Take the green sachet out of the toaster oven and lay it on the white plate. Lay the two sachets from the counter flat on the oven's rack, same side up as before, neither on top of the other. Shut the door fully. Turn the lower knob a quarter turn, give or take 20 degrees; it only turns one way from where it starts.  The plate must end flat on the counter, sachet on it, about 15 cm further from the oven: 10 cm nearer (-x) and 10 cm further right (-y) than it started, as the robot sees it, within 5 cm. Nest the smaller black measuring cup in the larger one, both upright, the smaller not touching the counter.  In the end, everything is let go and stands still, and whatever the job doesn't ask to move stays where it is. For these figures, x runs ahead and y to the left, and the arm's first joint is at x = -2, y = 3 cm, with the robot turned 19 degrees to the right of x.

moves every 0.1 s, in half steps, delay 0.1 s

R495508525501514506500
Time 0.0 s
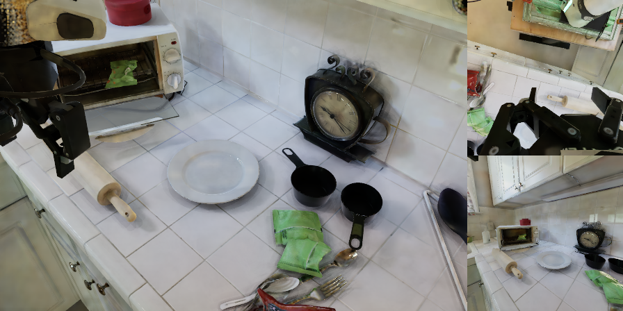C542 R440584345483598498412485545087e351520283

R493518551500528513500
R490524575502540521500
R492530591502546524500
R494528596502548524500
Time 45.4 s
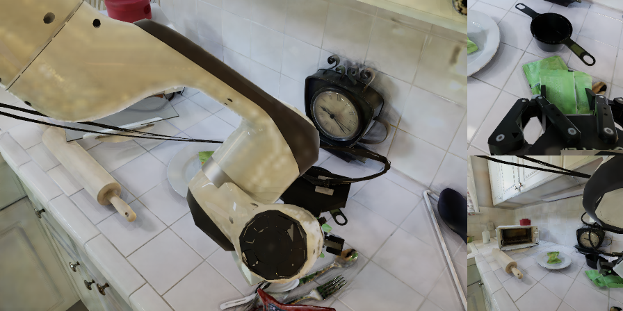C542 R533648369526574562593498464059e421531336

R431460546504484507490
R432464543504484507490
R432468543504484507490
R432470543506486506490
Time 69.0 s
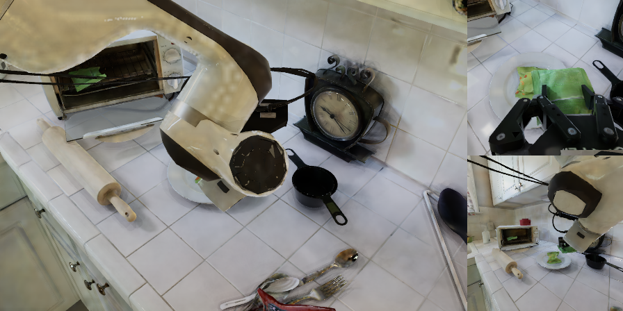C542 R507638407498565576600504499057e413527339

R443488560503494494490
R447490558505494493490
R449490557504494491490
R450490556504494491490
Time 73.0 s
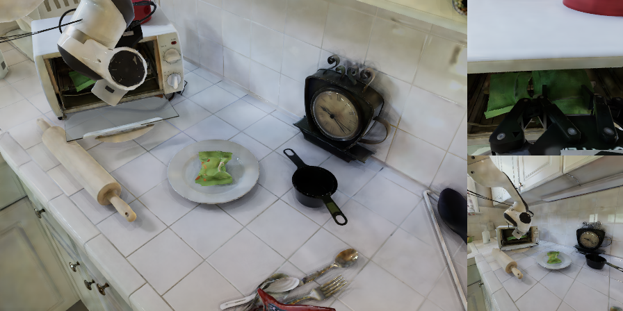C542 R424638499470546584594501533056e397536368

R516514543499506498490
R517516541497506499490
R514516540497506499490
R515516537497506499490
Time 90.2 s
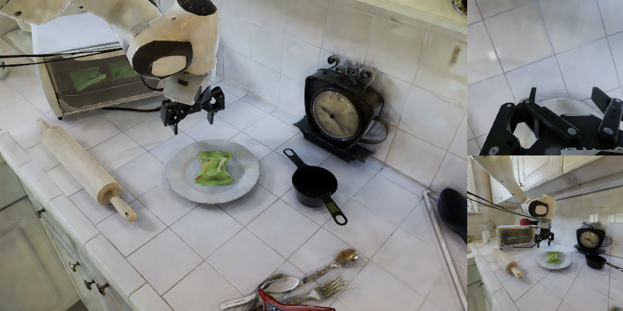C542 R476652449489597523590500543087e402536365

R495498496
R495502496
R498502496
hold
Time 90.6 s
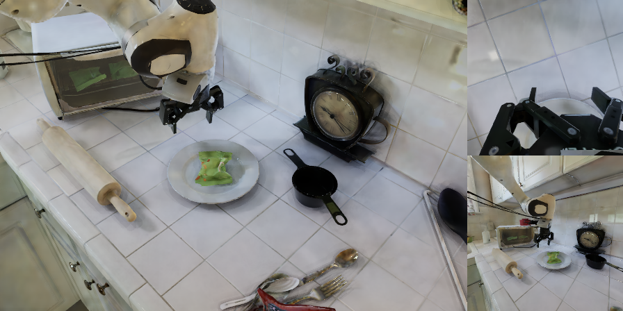C542 R475651449488597523590500544087e402535364

hold
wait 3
R501522502
R501544502
R502564504
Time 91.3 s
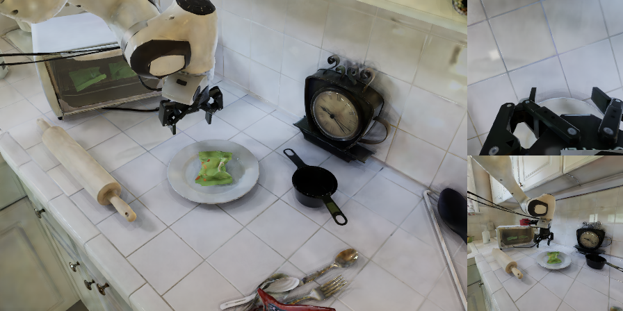C542 R475652448488597523590500545087e402535364

R506576506
R514568501
R521552493
R529532482505504502500
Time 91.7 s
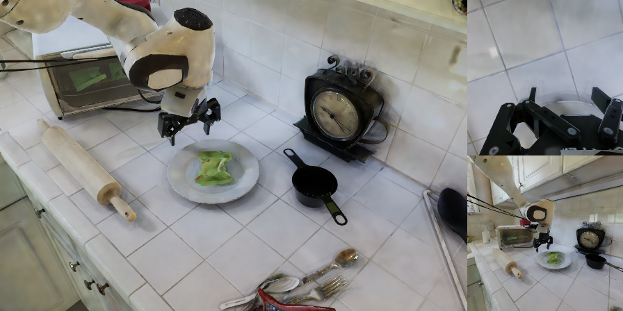C542 R474659446488597521589501545087e403537366

R532518476507504501500
R536510465507504501500
R536508453505502502500
R536506445
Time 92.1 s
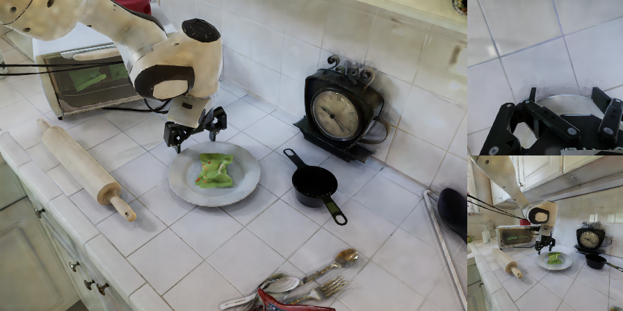C542 R478662442489597521589500545087e405538365

R535504438
R534502437505504502500
R533502435505504502500
R533502435505504502500
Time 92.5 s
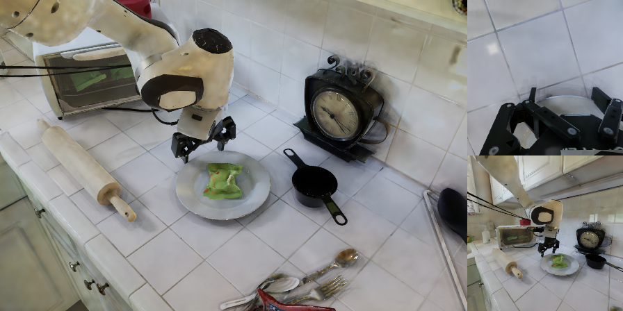C542 R483663433488597522589500546087e407537362

R533500435
R532498440
R529498448
R525498457
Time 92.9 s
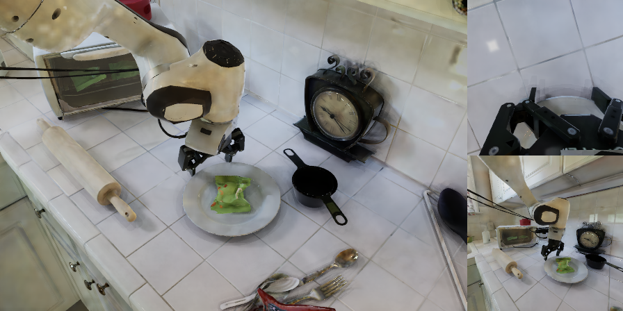C542 R488663423488597522589500545087e409535359

R515498474
R513500477
R510500481
R510502481
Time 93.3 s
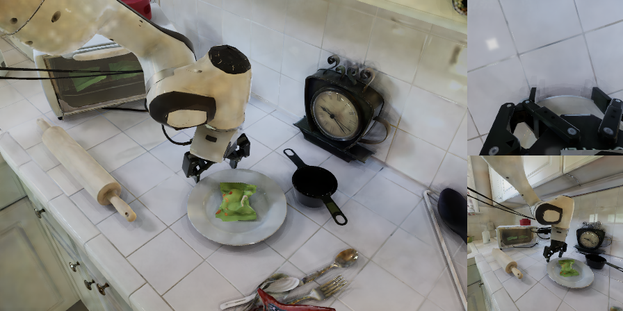C542 R490662418489597522589500545087e410534357

R512502480
R514502479
R514500479
R512502480
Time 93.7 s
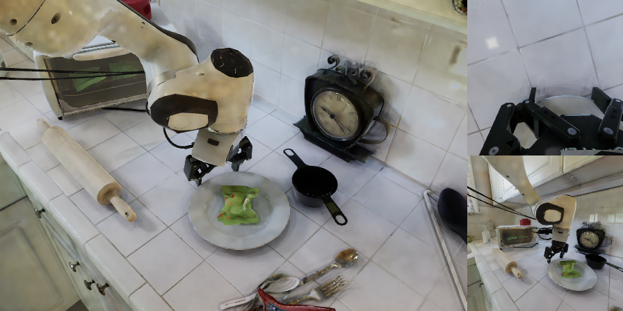C542 R491662416489597522589500545087e410534357

R509502486
R506502490
R504502495
R503500496
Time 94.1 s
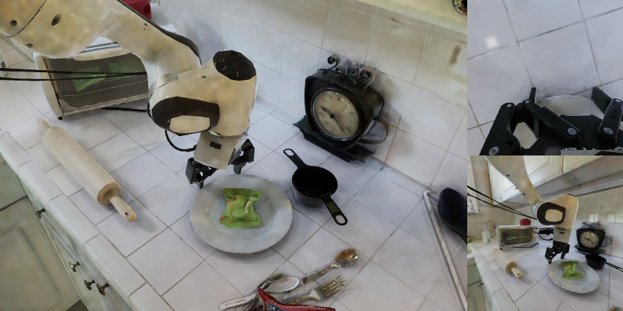C542 R492662414489597522589500545087e410534356

R504500498
R503500496
R503500496
hold
hold
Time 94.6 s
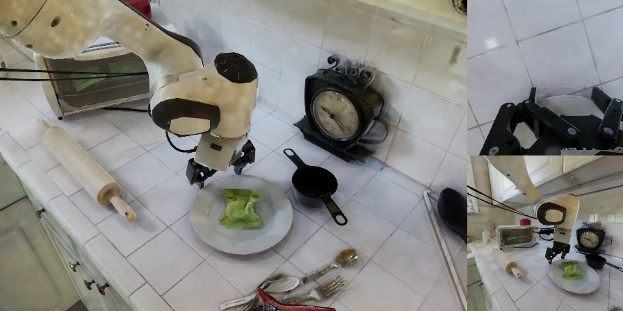C542 R493662414489596524590500544087e411534356

hold
hold
hold
hold
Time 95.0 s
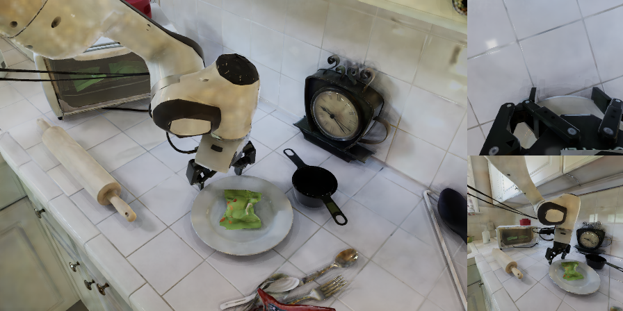C542 R493662413488596524590500544087e410534355

hold
R496476514
R491450525
R482438551509500504463
R474434570518502508463
R468444585526504511465
R468456594533506514475
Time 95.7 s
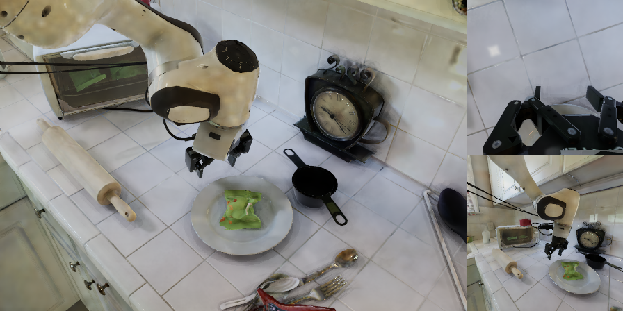C542 R490655419485594530589500545070e409532354

R468466597535504515485
R471470595536502517494
R473472594536502517500
R475474597536502517500
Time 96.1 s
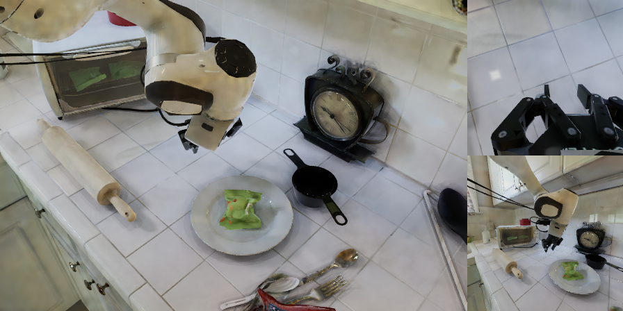C542 R484650433479586546590500543050e409531353

R476480599538504516500
R477486601538504516500
R477494601536502517476
R478500600536502517476
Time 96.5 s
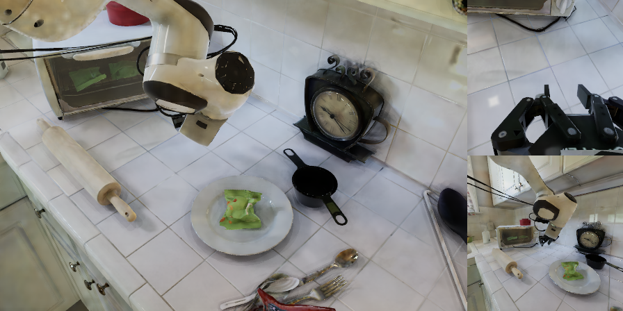C542 R478645446473573563591499541049e411532353

R481504601536502517479
R481508601536504517489
R481512601536504517500
R479514602536504517500
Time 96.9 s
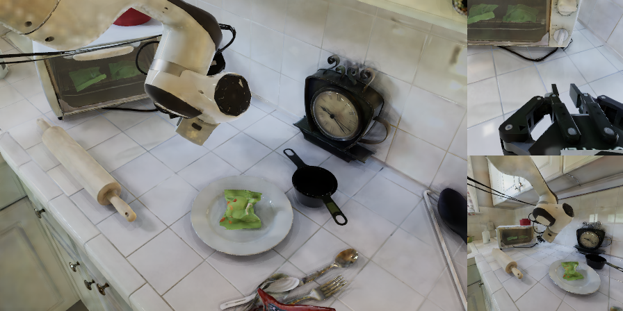C542 R473643460468557576592499540026e414536355

R481516596534504516500
R485516587529502516500
R492518574525502514500
R500516552516502509500
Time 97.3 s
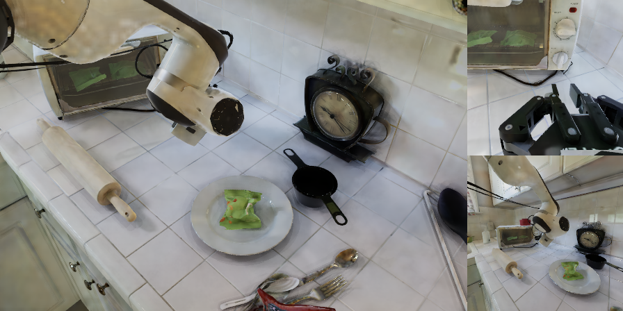C542 R468643473465540584592499539026e418542358

R503516544514502509500
R500514538511502508500
R499514537511502508500
R497516533508502507500
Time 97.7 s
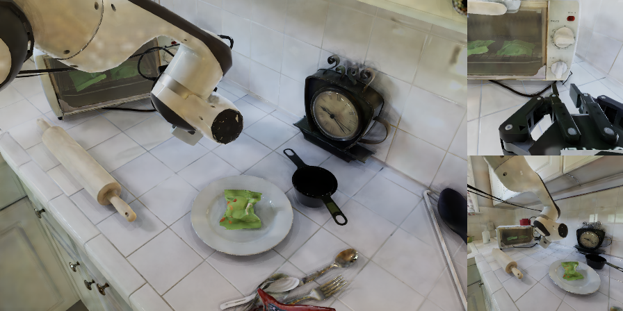C542 R467642478464532588592499539026e421546360

R498518530508502507500
R499520528508502507500
R499520528508502507500
R499520528506502506500
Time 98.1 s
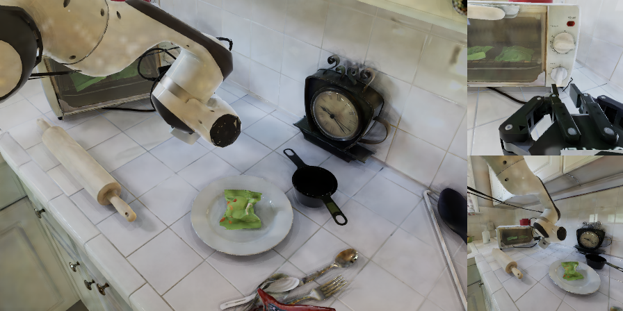C542 R466642482463527589592499538026e422549361

R501520522503502505500
R502518517
R504518512
R505518509
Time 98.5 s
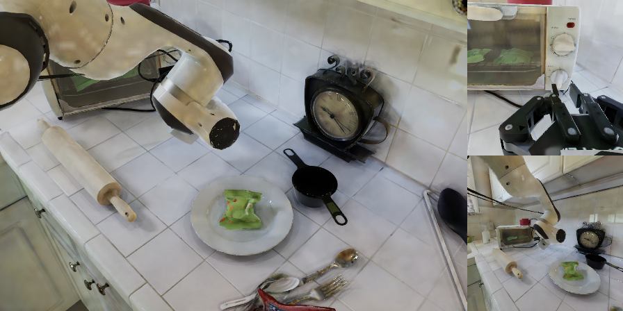C542 R465642484463524590592499538026e423551362

R504518507
R503518505
R503514505
R502508504
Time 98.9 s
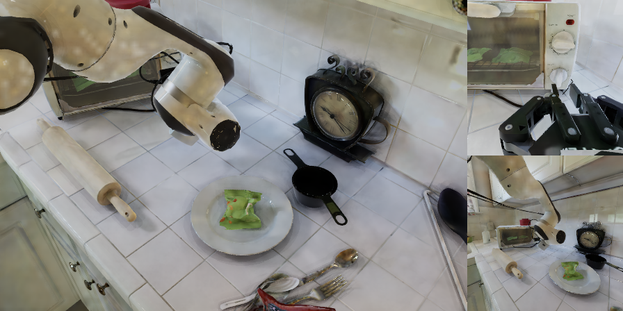C542 R465644485463524590592500538026e424552362

hold
hold
hold
hold
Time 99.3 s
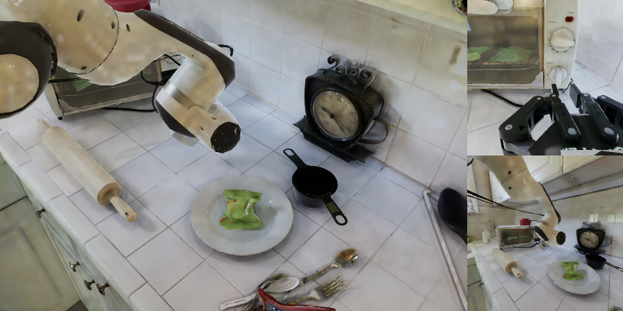C542 R466645485463523590593500538026e424553362

hold
hold
R492504518
R487508534
R483510541
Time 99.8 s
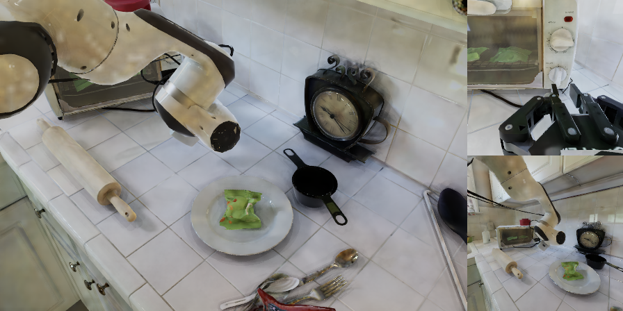C542 R465645486463524590593501537026e424553363

R483514545
R487518543
R491518539
R495518532
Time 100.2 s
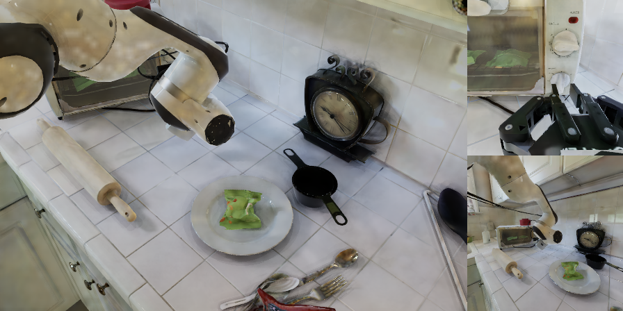C542 R463645491463524590593501537026e423555365

R497516529
R495514525
R495514525
R494512526
